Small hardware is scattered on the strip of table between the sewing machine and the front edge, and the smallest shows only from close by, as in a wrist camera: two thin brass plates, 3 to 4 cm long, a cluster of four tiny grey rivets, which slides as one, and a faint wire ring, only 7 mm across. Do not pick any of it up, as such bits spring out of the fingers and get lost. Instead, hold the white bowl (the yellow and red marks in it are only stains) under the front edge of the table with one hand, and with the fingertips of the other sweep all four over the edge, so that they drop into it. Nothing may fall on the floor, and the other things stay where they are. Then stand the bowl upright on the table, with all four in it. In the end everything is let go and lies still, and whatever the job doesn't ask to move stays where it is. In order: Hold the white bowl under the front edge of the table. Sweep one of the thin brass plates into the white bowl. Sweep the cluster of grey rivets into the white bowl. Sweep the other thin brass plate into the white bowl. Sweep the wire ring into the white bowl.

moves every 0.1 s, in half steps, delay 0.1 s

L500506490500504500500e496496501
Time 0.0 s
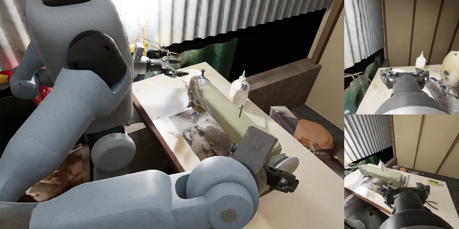C542 R557621343554558561575500434103e427593285 L517657502593524528529498404104e362639445

L496520464502516500500e485488507
L485544430502530500500e470476514
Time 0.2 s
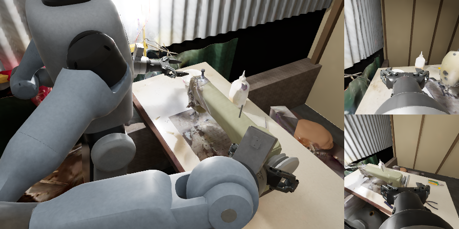C542 R557621343554558561575500434103e427593285 L517657500594523525526498403104e362638445

L469566402502542502500e459466519
L447578384503550503500e456460522
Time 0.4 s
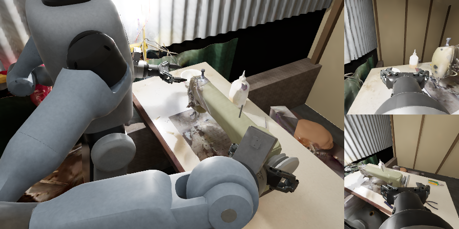C542 R557621343554558561575500434103e427593285 L515661490597522512513499401104e358636447

L424584375501554506500e454456524
L406584377502552508500e456454526
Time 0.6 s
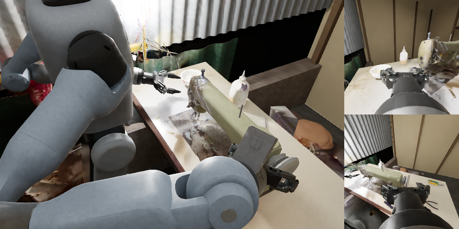C542 R557621343554558561575500434103e427593285 L510668477597522493493500400104e354632449

L400574392502548508500e462458524
L410558415499538506500e473466518
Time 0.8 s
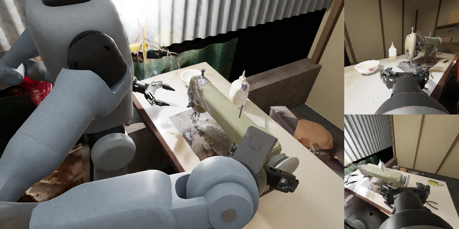C542 R557621343554558561575500434103e427593285 L500675464594524475474501403104e350627452

L441536451501522504500e484480512
L474518481500508502500e493490506
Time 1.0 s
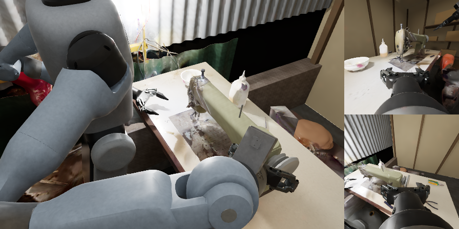C542 R557621343554558561575500434103e427593285 L493679457590525465464500407104e348625453

L493504497
hold
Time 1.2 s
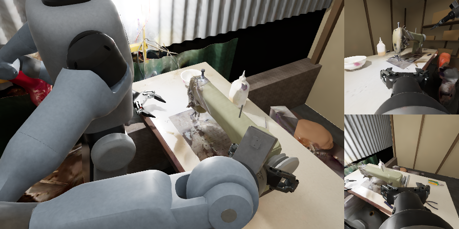C542 R557621343554558561575500434103e427593285 L490681455589526462461500408104e347624454

hold
hold
R493502508500498502460
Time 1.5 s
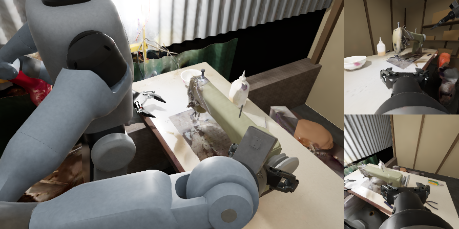C542 R557621343554558561575500434103e427593285 L490681455589526462461500408104e347624454

R487506517503496503460
R469512539506490507460e494454491 L498502498500502500485
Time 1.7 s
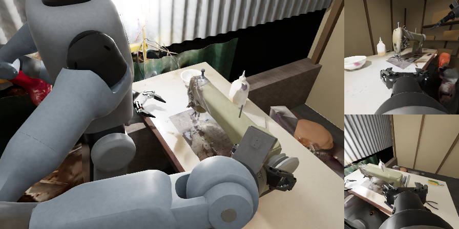C542 R556621343554558561575501434094e427593285 L490681455589526462461500408104e347624454

R457518556508484509471e494440489 L500502498500502500485
R438530574509478512482 L500500500500500500474
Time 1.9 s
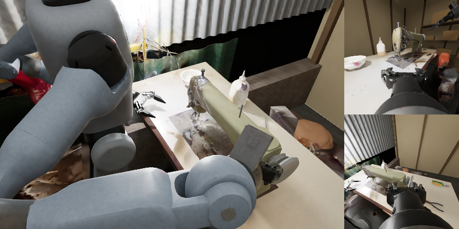C542 R553622348549557565578505437058e427589284 L490682455589526462460500408096e347623454

R425532589512474516492 L502498500500500500482
R419532601512472518500e519462486 L502498500500500500474
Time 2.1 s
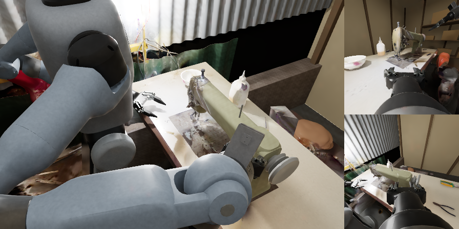C542 R546626356541557571582511444046e427585283 L490682455589526462460500408081e347623454

R418532605514472517500e531456481 L502498500500500500482
R414536604514470519500 L500500500500500500474
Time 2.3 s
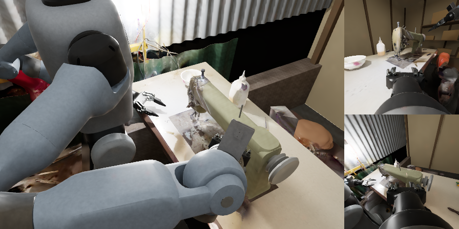C542 R538629366530556577586518453045e429582282 L490682455589526462460500408067e347623454

R414534604514470519500 L500500500500500500482
R414532606514472517500 L500500500500500500474
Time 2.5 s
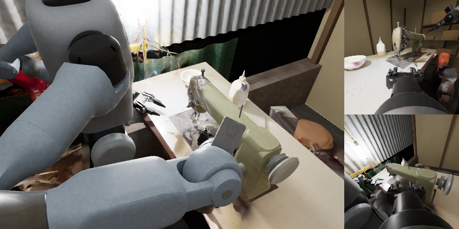C542 R530633377518553583589526463045e434579280 L490682455589526462460500408052e347623454

R416530606514472517500 L500500500500500500482
R418528607512476518500e594492478 L500500500500500500474
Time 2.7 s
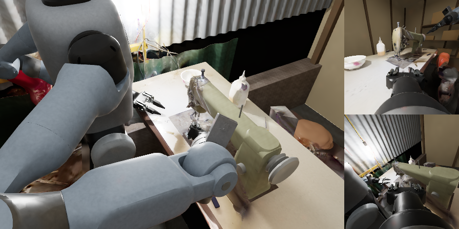C542 R521636387506550586590534474045e440579277 L490682455589526462460500408037e347623454

R425530608508480519500e609492483 L500500500500500500482
R426528606503486522500 L500500500500500500474
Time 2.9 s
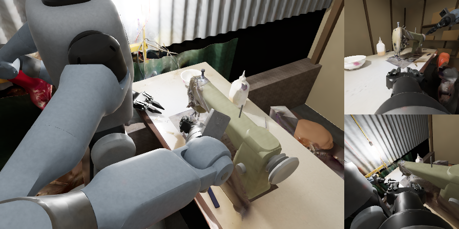C542 R514639398497547588590540482045e451578275 L490682455589526462460500408022e347623454

R434524604500492520500 L500500500500500500482
R438522605494496520500 L500500500500500500492
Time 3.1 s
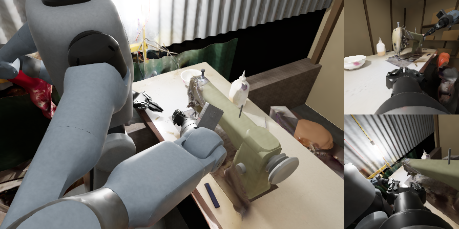C542 R508643409490546588587547485045e464578275 L490682455589526462460500408004e347623454

R441522607492500520500
R447518599490504519500
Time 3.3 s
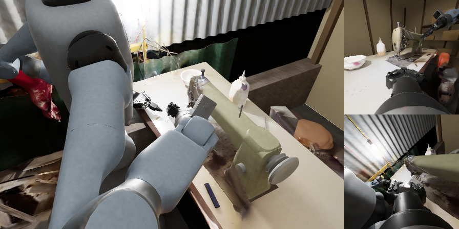C542 R503645421488547587583553483045e482575277 L490682455589526462460500408000e347623454

R451522588486506519500
R459520576483506516500
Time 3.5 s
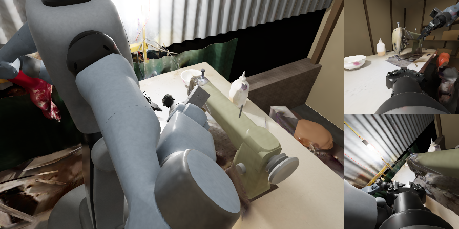C542 R499647431488549586578558478045e506568287 L490682455589526462460500408000e347623454

R461520568483506514500
R470512570484510514500
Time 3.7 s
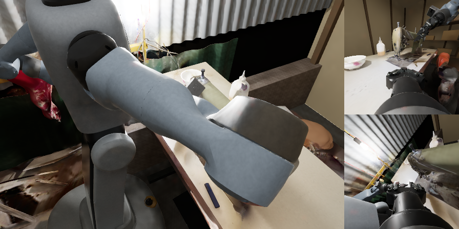C542 R496649438488555583574561471045e526561302 L490682455589526462460500408000e347623454

R472510571485512515500
R472508571485512515500
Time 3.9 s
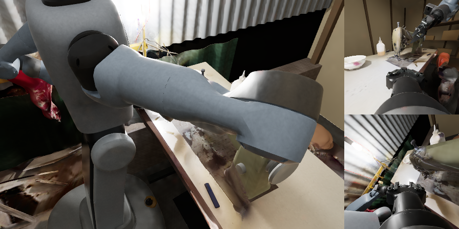C542 R494651446489559580569563463045e536561315 L490682455589526462460500408000e347623454

R478512572483514514500
R485514583481516514500
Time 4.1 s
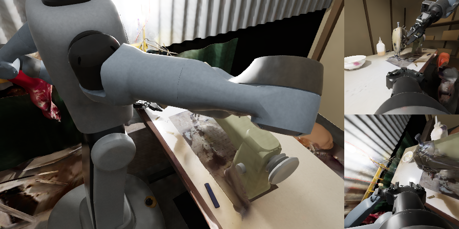C542 R491652452489564576563564456045e543562329 L490682455589526462460500408000e347623454

R489514592477518515500
R510516604473518516500
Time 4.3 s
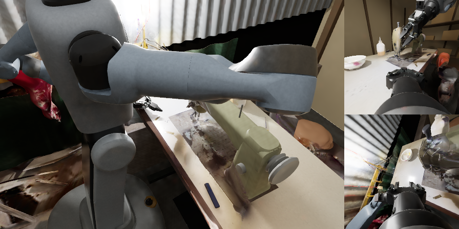C542 R489655460490570571555563446045e548565343 L490682455589526462460500408000e347623454

R526516613471518516500e512546616
R562516608468518515500e503548591
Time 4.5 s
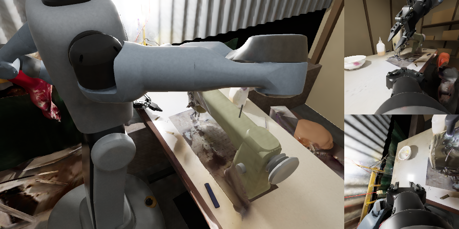C542 R489657470489577563548560436045e550567356 L490682455589526462460500408000e347623454

R580518600468516515500
R610516583471510508500
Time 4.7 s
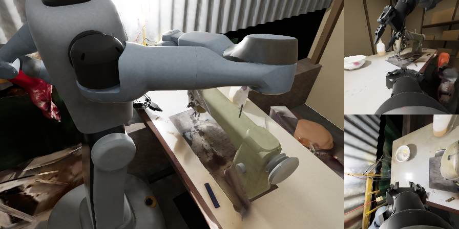C542 R494659480487584553541553426045e550573365 L490682455589526462460500408000e347623454

R614516568473506506500e485596546
R620516556475506505500e480590551
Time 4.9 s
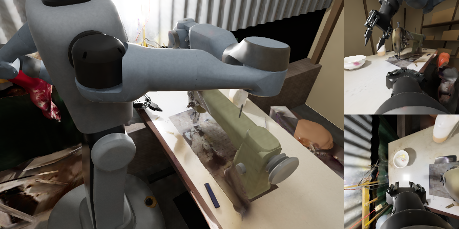C542 R505661487486589544539545420045e549580372 L490682455589526462460500408000e347623454

R615514551477504507500
R603514542478504505500
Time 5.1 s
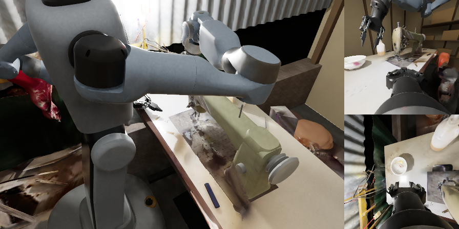C542 R516662492485592535539538416045e547588377 L490682455589526462460500408000e347623454

R585512535482506504500
R556508523489504504500
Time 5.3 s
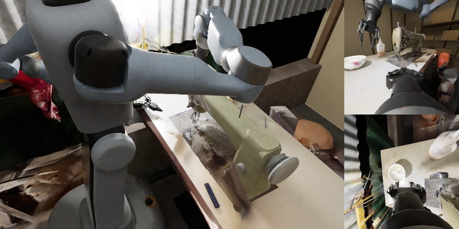C542 R525663496484595528538532413045e544592384 L490682455589526462460500408000e347623454

R538506514493504504500
R518504506
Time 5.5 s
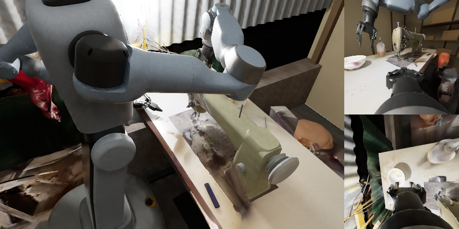C542 R531664497483595525537529412045e543594388 L490682455589526462460500408000e347623454

R505502503
hold
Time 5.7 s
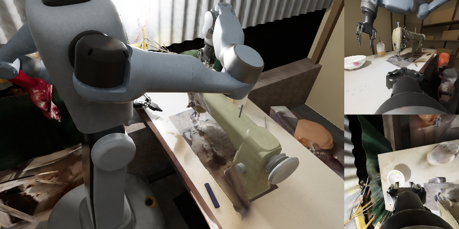C542 R532664498483596524536529411045e542595390 L490682455589526462460500408000e347623454

hold
hold
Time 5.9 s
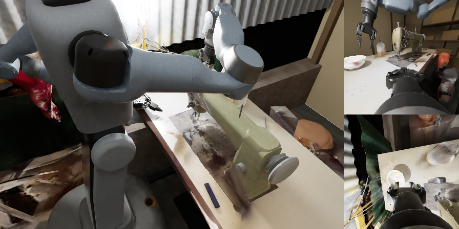C542 R532664498483596524536529411045e542595390 L490682455589526462460500408000e347623454

hold
R498510502
R497518503
R493538508
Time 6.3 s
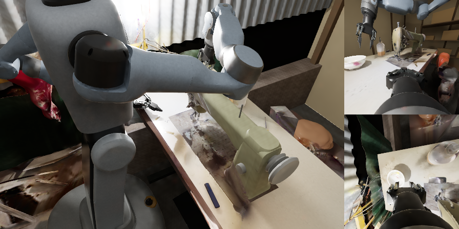C542 R532665498483595524536529411045e542595390 L490682455589526462460500408000e347623454

R491556508e496498511
R488564509e496498511
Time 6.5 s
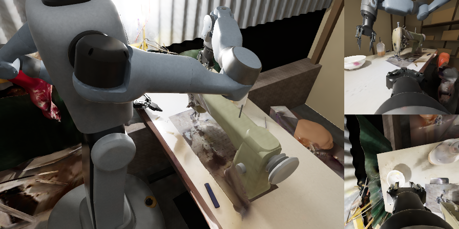C542 R531668499483595524536529411045e541596390 L490682455589526462460500408000e347623454

R495560507
R497544507
